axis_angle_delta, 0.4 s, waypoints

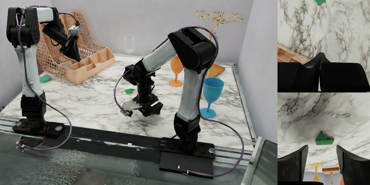R 192 -143 29, 14 -4 -99, 62 78 6, 60. L 328 242 180, 2 -79 -61, -100 -1 -2, 0. Camera -641 -243 687, 81 16 -56, 19 -98 0

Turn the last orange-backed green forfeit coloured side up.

right position: 0.4 0.4 -1.5; rotation: -0.78 0.61 -0.14 3.3
left position: 0.0 0.0 0.0; rotation: -0.60 -0.74 -0.29 0.1
